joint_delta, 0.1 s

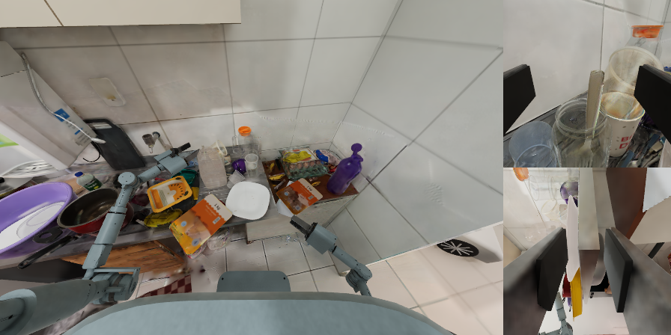R joints 87 -87 -78 -82 106 61 -24, 411 -204 -10, 68 73 -4, -3 -2 -100, 30. L joints -113 -78 91 -97 -78 40 59, 731 325 192, 78 -62 -1, -62 -78 0, 87. Base. Camera 123 1 680, 69 0 -73, -1 -100 -1

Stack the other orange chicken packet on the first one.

R497497494499502489495499 L500500500500500500500501 B500500500
